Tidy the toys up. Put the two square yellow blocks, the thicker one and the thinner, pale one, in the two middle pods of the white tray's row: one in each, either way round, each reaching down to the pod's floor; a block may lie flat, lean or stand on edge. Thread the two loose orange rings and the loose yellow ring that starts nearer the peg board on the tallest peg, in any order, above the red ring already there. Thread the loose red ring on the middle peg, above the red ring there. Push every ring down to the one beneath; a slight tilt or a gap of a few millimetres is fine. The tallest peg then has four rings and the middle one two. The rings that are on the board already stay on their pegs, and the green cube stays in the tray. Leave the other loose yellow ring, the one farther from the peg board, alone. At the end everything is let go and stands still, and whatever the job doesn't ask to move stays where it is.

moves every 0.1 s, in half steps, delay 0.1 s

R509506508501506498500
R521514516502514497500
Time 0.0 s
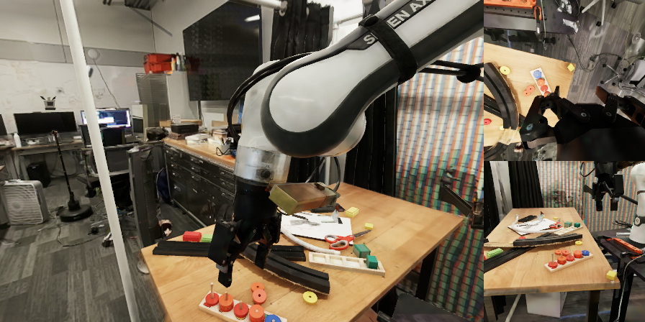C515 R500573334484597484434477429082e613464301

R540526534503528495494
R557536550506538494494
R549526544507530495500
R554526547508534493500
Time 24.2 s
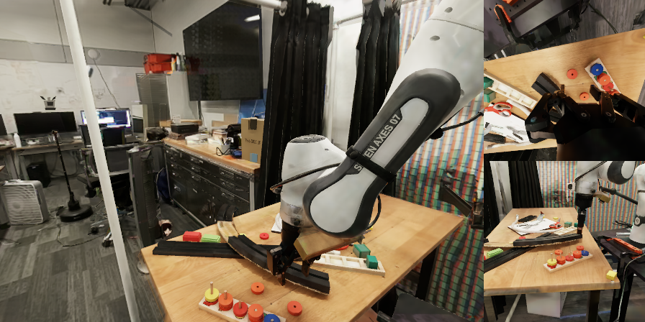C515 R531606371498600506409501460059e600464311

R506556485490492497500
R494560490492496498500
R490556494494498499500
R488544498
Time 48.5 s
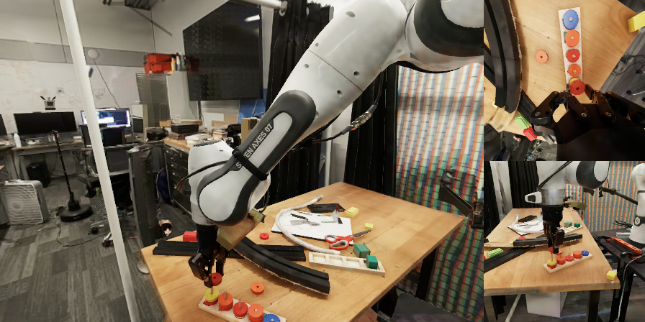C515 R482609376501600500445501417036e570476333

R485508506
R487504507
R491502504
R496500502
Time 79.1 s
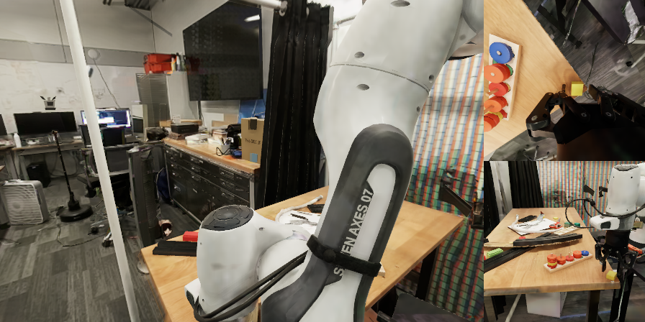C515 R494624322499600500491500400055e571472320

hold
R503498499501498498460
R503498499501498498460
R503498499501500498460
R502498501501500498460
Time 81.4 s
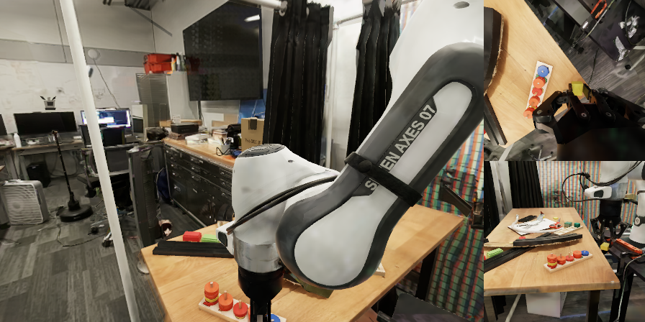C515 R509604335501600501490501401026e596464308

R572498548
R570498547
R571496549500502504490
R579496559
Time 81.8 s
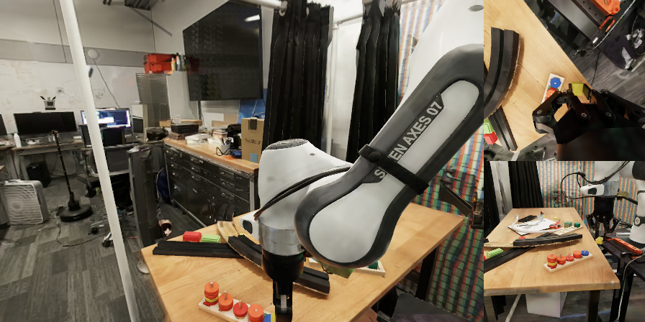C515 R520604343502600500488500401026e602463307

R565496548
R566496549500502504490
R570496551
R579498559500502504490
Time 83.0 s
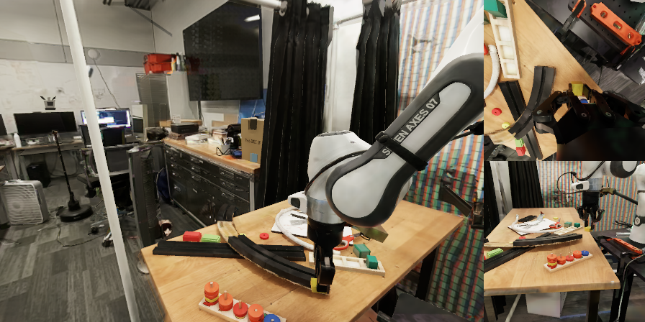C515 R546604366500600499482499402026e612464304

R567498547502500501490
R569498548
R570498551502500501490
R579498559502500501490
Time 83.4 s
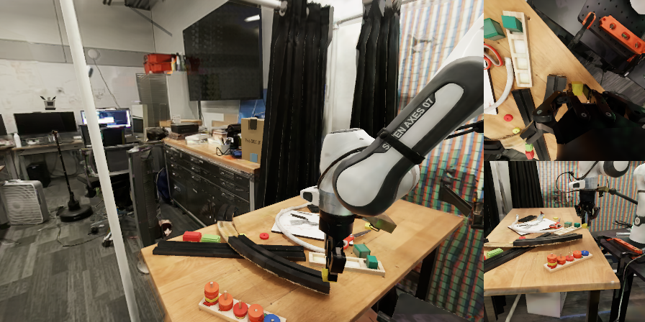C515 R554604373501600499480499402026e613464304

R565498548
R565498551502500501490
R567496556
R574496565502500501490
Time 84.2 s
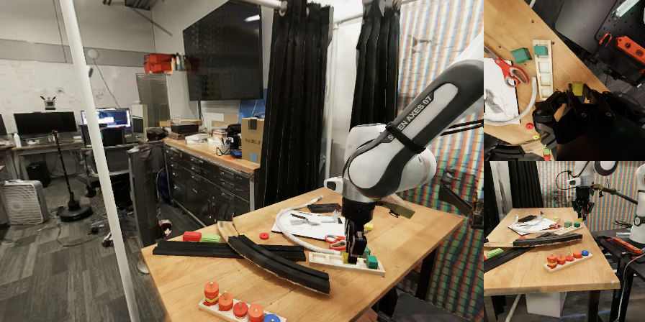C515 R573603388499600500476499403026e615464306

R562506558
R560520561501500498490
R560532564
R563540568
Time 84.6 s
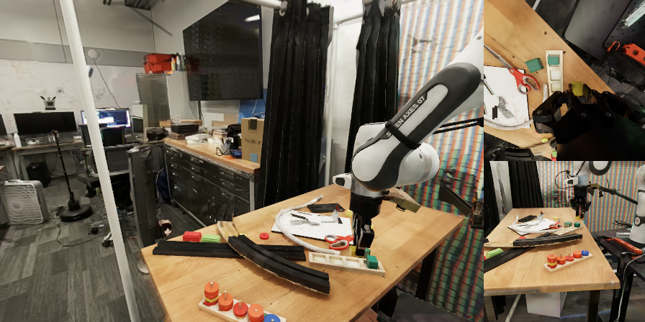C515 R582603395499600499474499403026e613464310

R547556563
R527566554
R509566542
R500560537
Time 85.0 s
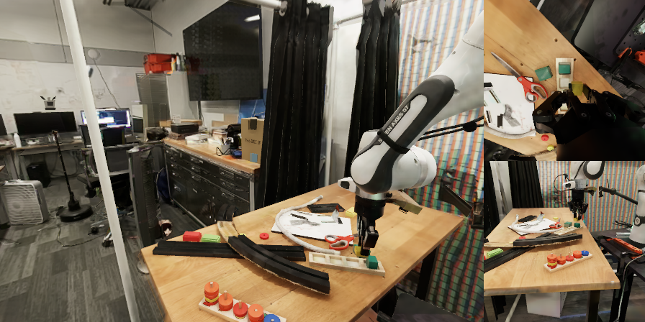C515 R588609402500600499474499403026e609464319

R496550535
R494538536
R492528530
R493524528
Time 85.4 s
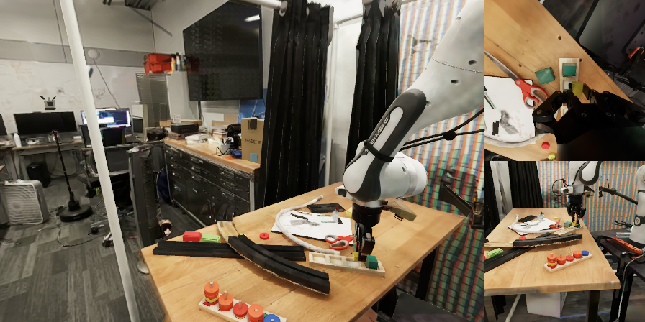C515 R589615405501600498475499403026e604465327

R492522526
R492522526
R492524526
R492522523
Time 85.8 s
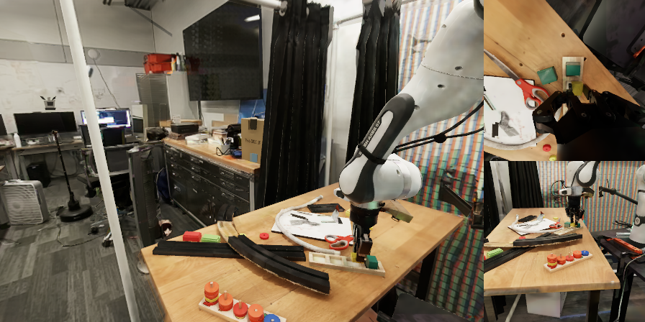C515 R588617407501600498475499403026e602466331

R494518519
R493514517
R494512515
R493508512
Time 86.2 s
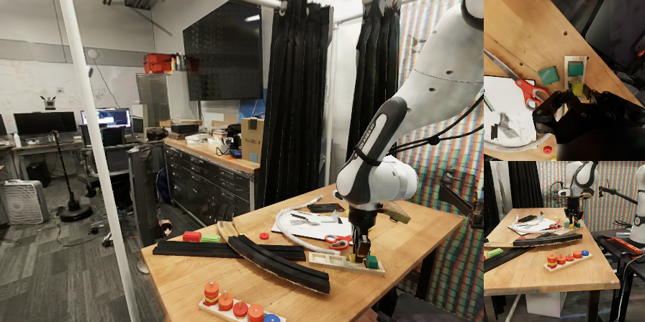C515 R588619408501600498475499403026e600467333

R494508510
R495508509
R499506506
R502504504
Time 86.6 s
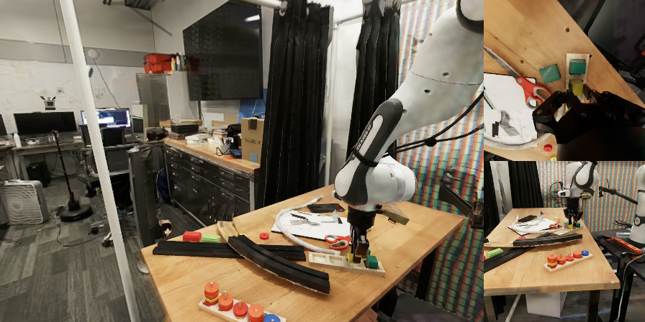C515 R587620409500600500475500403026e599467334

hold
hold
hold
hold
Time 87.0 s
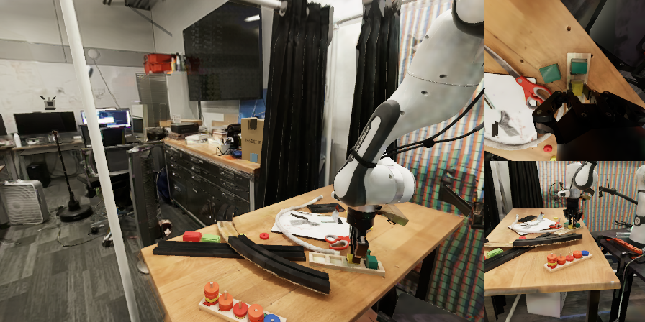C515 R587620409500600500476500403026e599468335

hold
hold
hold
hold
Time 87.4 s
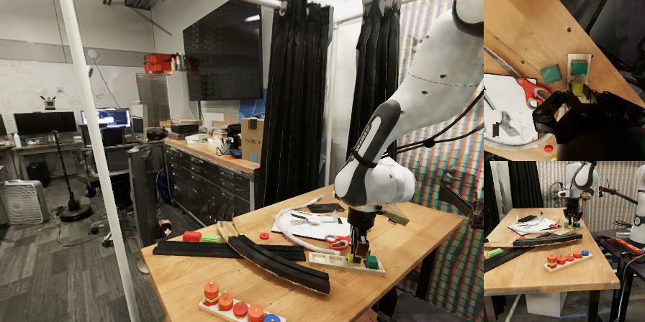C515 R588620410500600500475500403026e599468335

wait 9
R498496496
R496494495
R498500496
R499506497
R499512497
R498518495
R500524496
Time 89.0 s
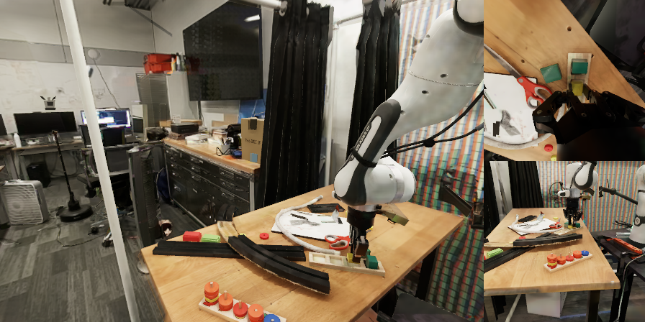C515 R587620410500600500476500403026e599468335

R502528497
R504532498
R503534499
R503534499
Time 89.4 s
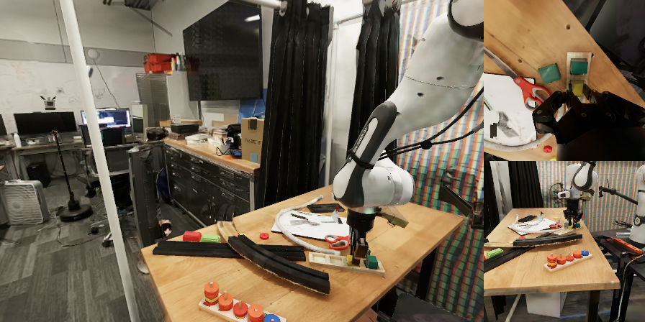C515 R587622409499600500476500403026e598468336

R503534502
R500500500
R500500500500500500490
hold
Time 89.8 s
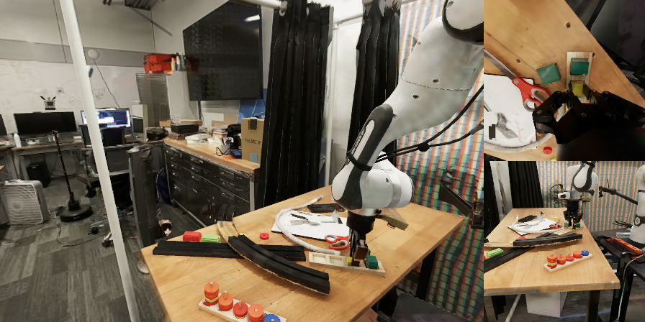C515 R587623409499600500475500403026e597469337

hold
R500500500500500500514
R500500500500500500514
R500500500500500500514
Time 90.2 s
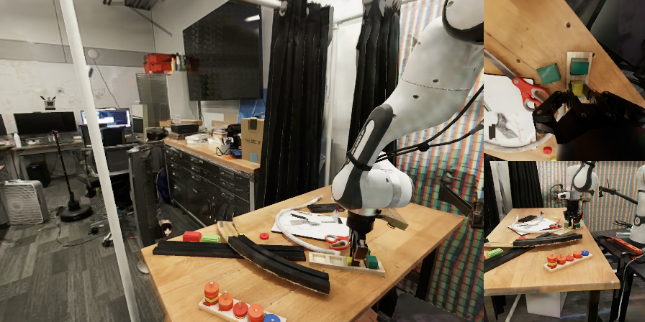C515 R587623409499600500475500403030e597469337

R500500500500500500507
hold
hold
R500480500
R500462500
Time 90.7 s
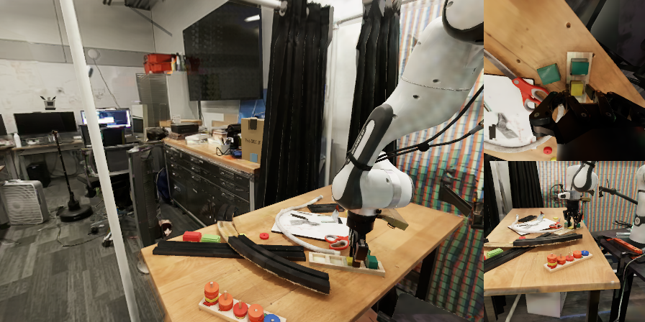C515 R587623409499600500475500403040e598468336

R498422499
R499390497
R514390515500506500500
R531404534500510500500
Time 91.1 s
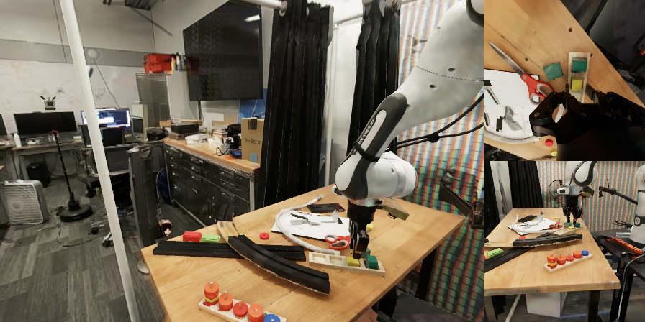C515 R587614411499600500476500403040e602466331

R544430541498512499500
R556462555498514496507
R565486564497514494507
R568500571497514494500
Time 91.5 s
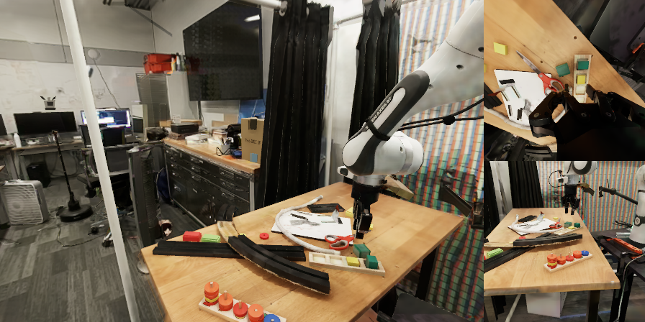C515 R591603416496600502472500404042e607465324

R571510577495514493500
R570516583494514494500
R567518584494514494500
R566518586493514496507
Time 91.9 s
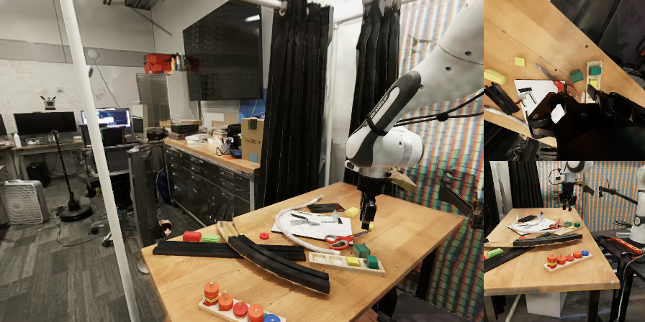C515 R601601427498600503464502407047e606466330

R565518588493514496507
R565518588495512497500
R565518588495512497500
R565518588495514497500
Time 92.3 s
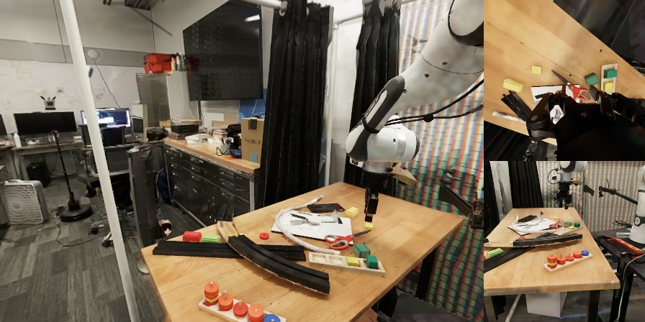C515 R610601438498600502458501409055e603469339

R565518585495514497500
R564526587495514497500
R563534588494514499500
R559542586494514499500
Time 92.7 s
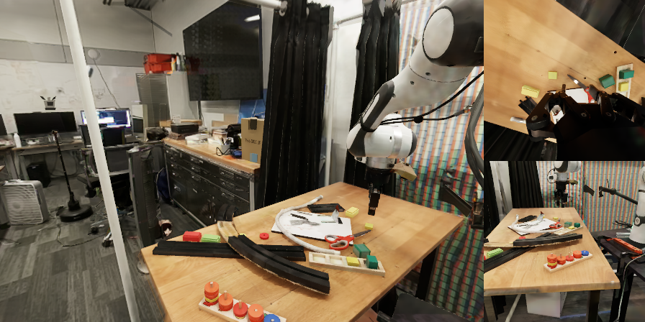C515 R619601450499600502451502413055e601474348

R545558571494510499500
R529570558494504499500
R513572542
R506568533
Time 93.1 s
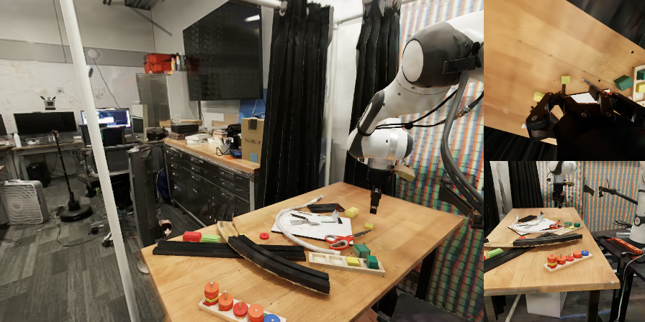C515 R626606458500600501447501415055e600480358

R505558528
R505544524
R504538521
R504534518
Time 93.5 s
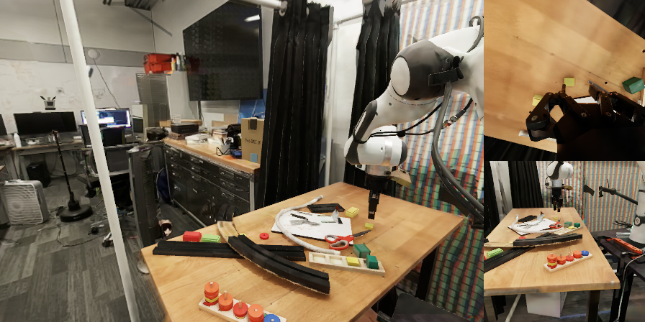C515 R627612461501600500448500415055e600484363

R504536518
R502538517
R504540518
R503536515
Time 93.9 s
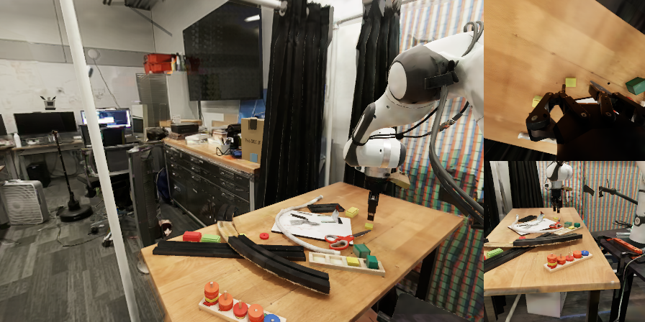C515 R627614462500600499448500415055e600486365

R503530515
R504526514
R502522513
R503520511
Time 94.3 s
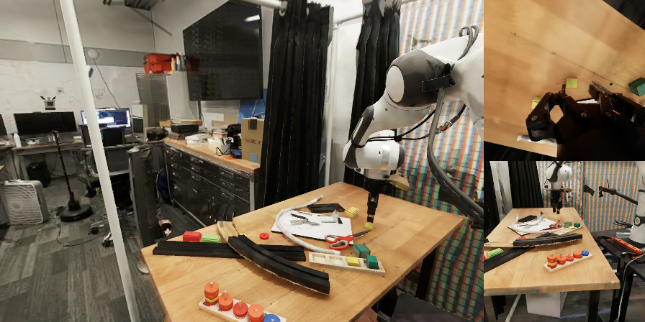C515 R627616462501600499448499415055e600487366

R501520510
R502518508
R503514506
R502508505
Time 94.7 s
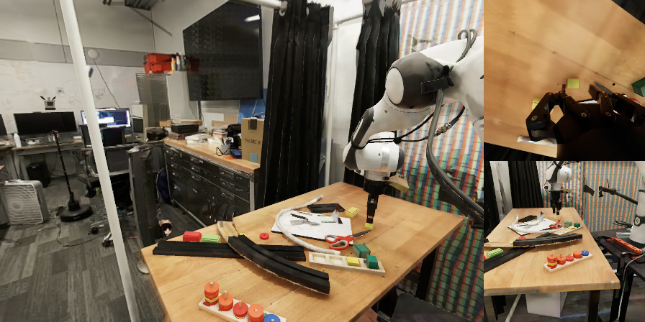C515 R627617463500600499448499415055e600488367

hold
hold
R498496499
R499496497
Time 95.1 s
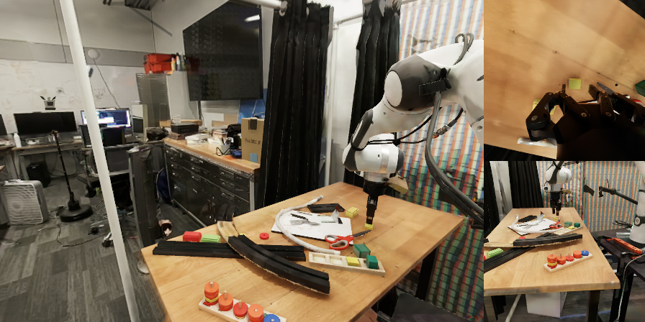C515 R627619464500600499447500415055e600489368

R500496496
R498496495
R498496495
R498496495
R498496495
R498496495
R498496495
R498496495
R498496495
R498498495
R498498495
R498500495
R500500496
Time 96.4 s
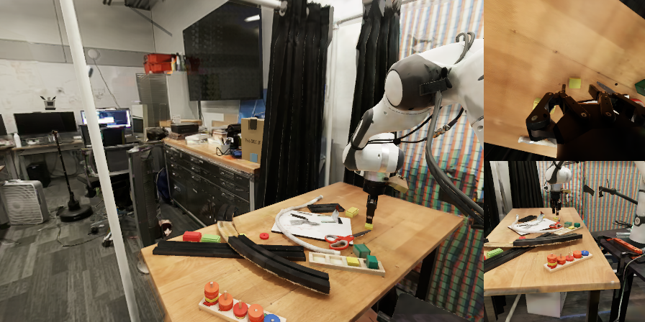C515 R627618464500600500447500415055e600489368

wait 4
R501506503
R501510507
R501512507
R501518510
R501524510
R501524510
R501528510
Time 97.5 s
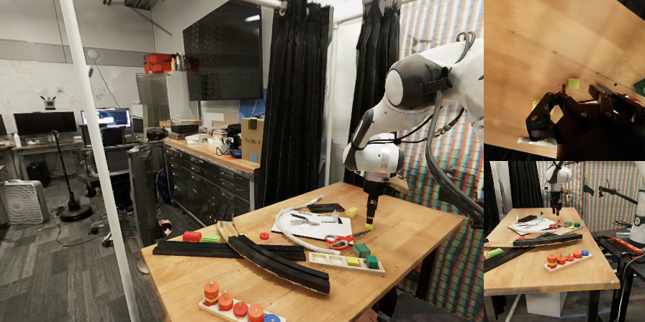C515 R627619464500600499447499415055e600489368

R502532513
R502534513
R503536515
R505532516
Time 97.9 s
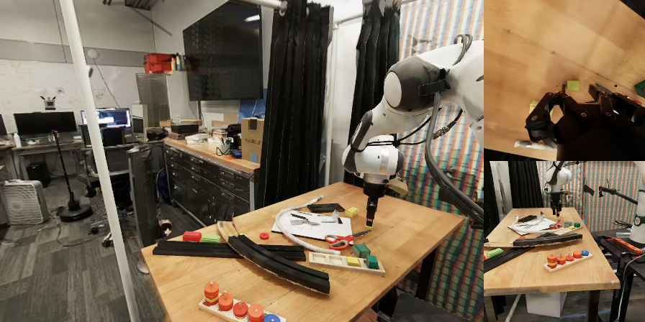C515 R627621463500600498447498415055e600489369

R505526516
R506522515
R505518516
R505516516
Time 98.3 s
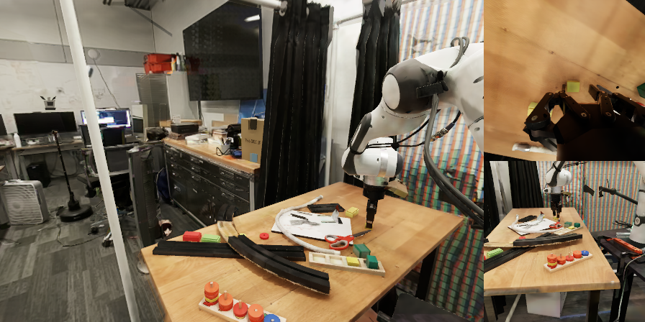C515 R627622463500600498448498415055e600490369

R505516516
R505516516
R504516514
R505512512
R503506511
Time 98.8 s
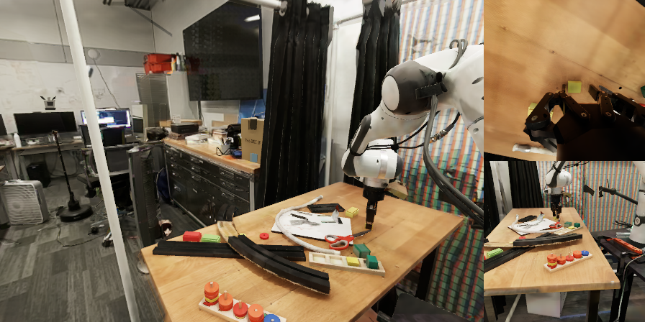C515 R627624463500600499447499415055e600491370

R501500510
R499498506
R499496502
hold
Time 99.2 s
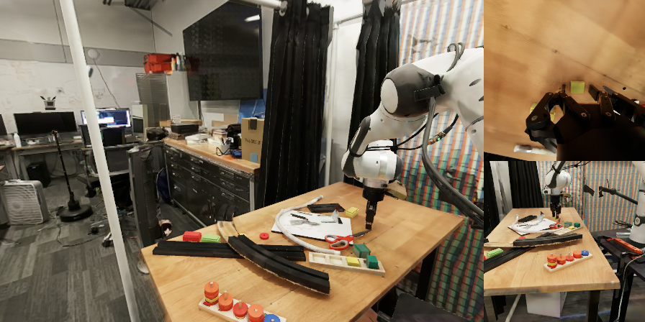C515 R628625465500600500447500415055e600492371

hold
R498500495
R498500495
R498500495
R500500496
R500500496
R498500495
R498500495
R499500497
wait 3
R501498498500500500460
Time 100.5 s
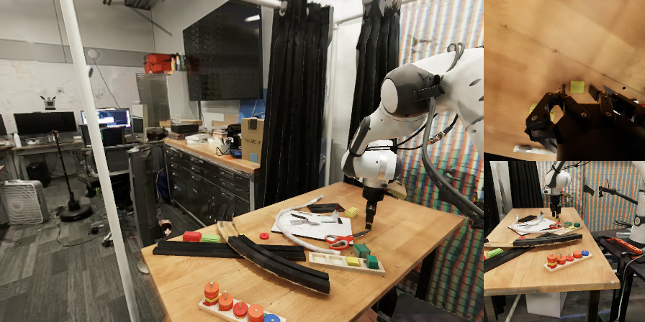C515 R627625465500600499448499415055e600492371

R501498498500500500460
R501498498500500500460
R500498500500500500460
R500498500500500500468
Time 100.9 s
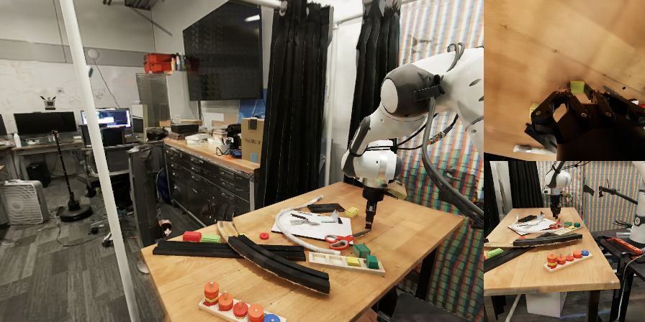C515 R627625465500600499448499415032e600492371

R498498499500500500469
R498498499500500500469
R500476500500500500469
R498456499
R499412497
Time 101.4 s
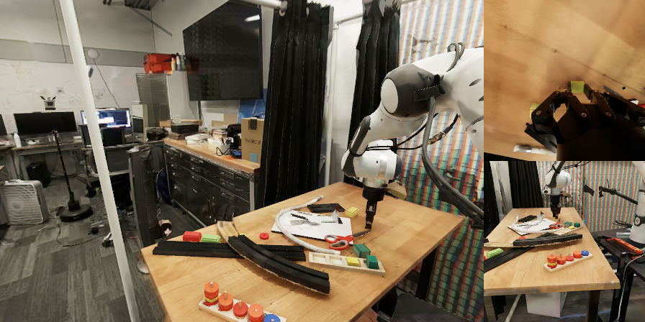C515 R627624465500600499447499415031e600491370

R500374496
R483378474499498497490
R465398453500494496490
R451428433500494496490
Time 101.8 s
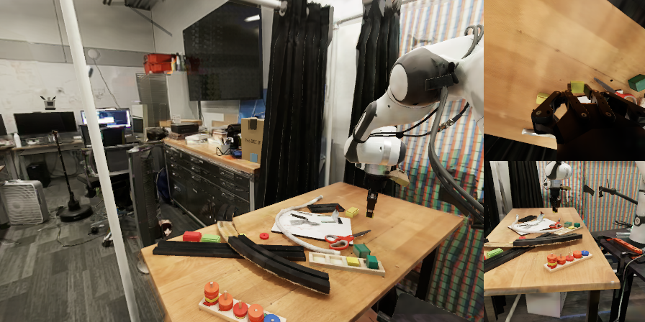C515 R627612465498600500448499414031e601487366

R440462415498492495490
R438482407498492495490
R439492408499492493490
R457494430502494492490
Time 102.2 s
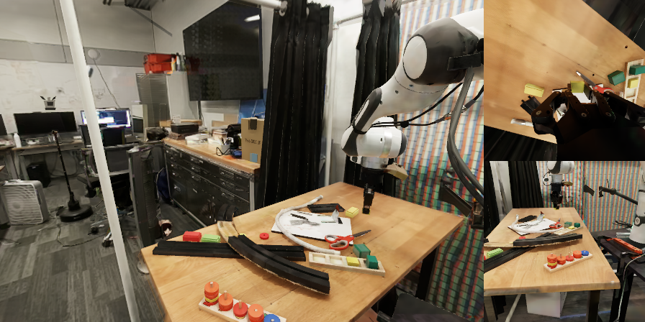C515 R617604455497600498453497412031e600478355

R459494431504494493490
R456492431506492494490
R449492423506492494490
R458490437505494496490
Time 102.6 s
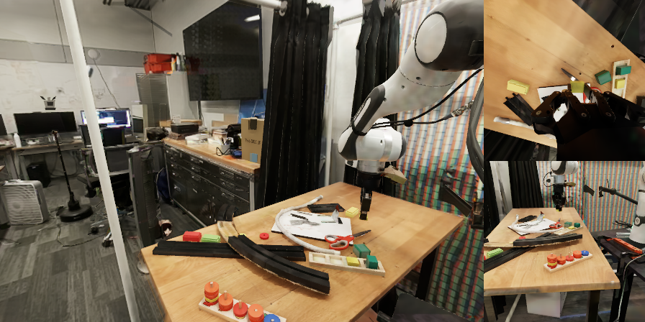C515 R610605446498600497457497410031e600474348

R451490436505494496490
R450488435506492497490
R442490428506492497490
R453492441506494497490
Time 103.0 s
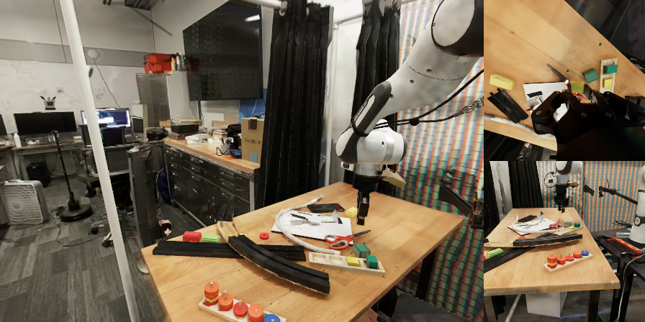C515 R602604436498600497461496408031e601470342

R450490437506494497490
R449490436506492497490
R442492428506490497490
R452492443506492497490
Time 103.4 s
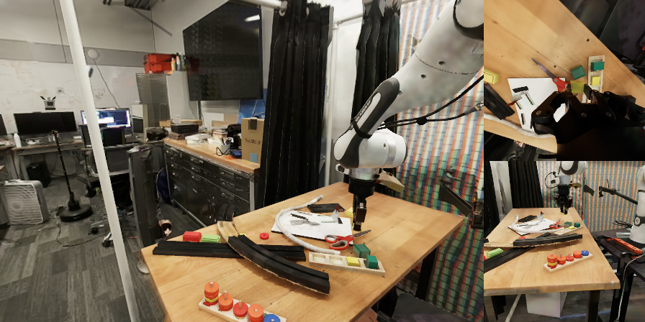C515 R595604427499600496465496406031e602468335

R450492442508494498490
R448490438508492498490
R441492430508492498490
R451492445508494498490
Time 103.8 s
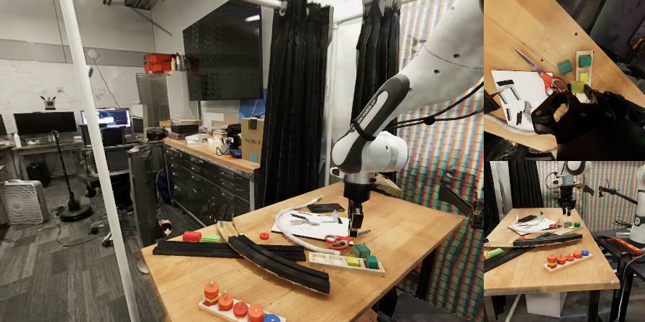C515 R587604418499600496470496405031e603466329

R449506448508494498490
R450522451507492499490
R447532452507492499490
R458548472505496498490
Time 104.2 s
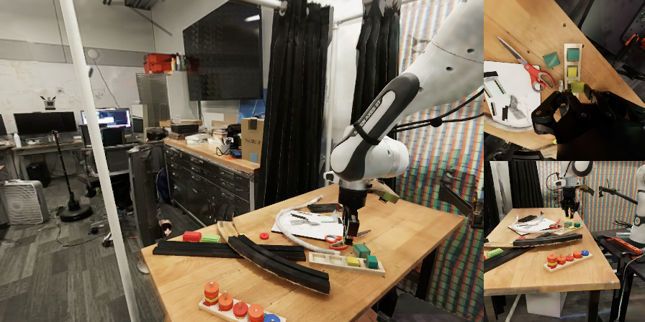C515 R580605411499600497473497404031e605465324

R472554493505498498490
R482554511
R487554523
R487548527
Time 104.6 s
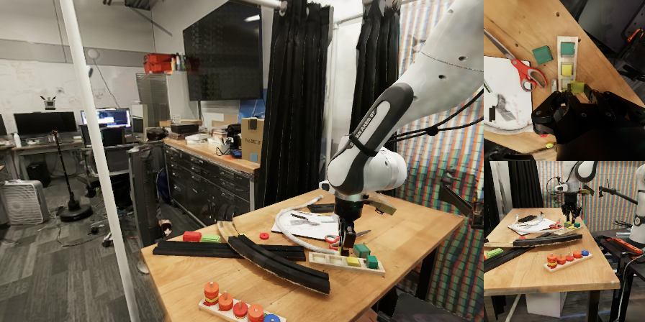C515 R576612406500600498475498403031e602465327

R485538531
R485528531
R485522531
R485522531
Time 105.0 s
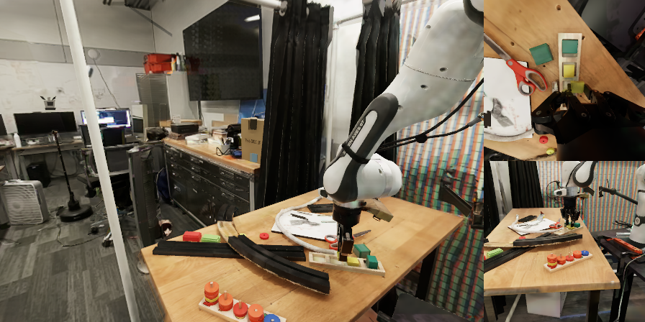C515 R576617408500600498475498403031e598467332

R485522531
R485522531
R486520529
R486516524
